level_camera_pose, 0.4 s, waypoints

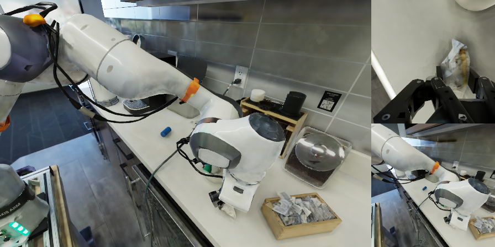R 134 497 298, -5 99 16, 95 -1 31, 39. Camera 521, 1 54 84, 100 -1 0
R534624325495599516595499531039

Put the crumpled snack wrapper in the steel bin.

R513595344509596528588479543000
